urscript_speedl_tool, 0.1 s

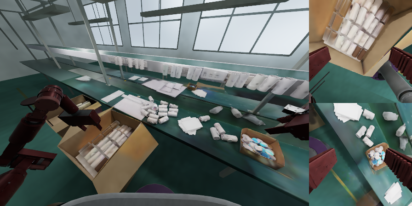R 475 274 212, 6 91 42, 86 -25 44, 72. L -399 467 340, 3 99 12, 100 -3 1, 92. Base. Camera 648, 0 61 79, 100 0 0

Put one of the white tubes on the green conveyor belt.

speedl(in_tool([0.114, 0.019, 0.222, -0.47, 0.06, 0.92]), a=5) # right
rq_move(61) # right
speedl(in_tool([0.000, 0.000, 0.000, 0.00, 0.00, 0.00]), a=5) # left
rq_move(0) # left
set_base([0.000, 0.000, 0.00])
